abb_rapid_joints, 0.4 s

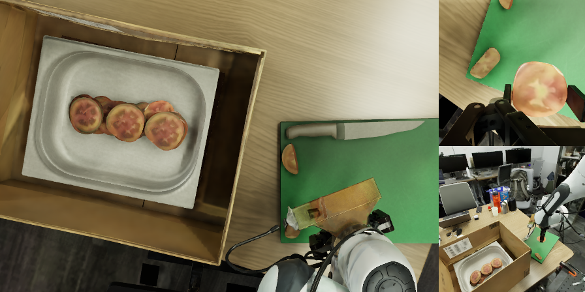R joints -9 7 -6 -149 5 155 128, 421 -111 140, 0 4 -100, 52 -85 -3, 61. Camera 670 83 1256, -13 4 -99, 15 -99 -6
MoveAbsJ [-8.8,6.7,-6.4,-149.2,4.9,155.4,128.3], vmax, fine, tool0;
g_MoveTo 60.6;

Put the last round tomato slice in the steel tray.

MoveAbsJ [-4.0,-9.4,-4.0,-147.4,4.7,137.0,109.0], vmax, fine, tool0;
g_MoveTo 61.1;
